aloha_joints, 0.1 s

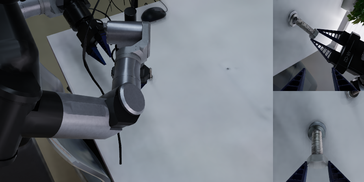R joints -62 -8 51 -71 -45 90 -90, 367 46 70, 6 12 -99, 89 -46 0, 34. L joints -11 32 7 -73 102 87 77, 330 167 128, 20 -92 -34, 44 -23 87, 44. Camera 53 -634 1038, 27 55 -79, 90 -44 0
[-0.200, 0.557, 0.116, -1.266, 1.786, 1.519, 1.340, 0.43, -1.086, -0.145, 0.893, -1.231, -0.779, 1.564, -1.578, 0.32]

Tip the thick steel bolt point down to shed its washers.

[-0.200, 0.557, 0.116, -1.266, 1.786, 1.519, 1.340, 0.43, -1.104, -0.164, 0.926, -1.230, -0.813, 1.544, -1.560, 0.00]
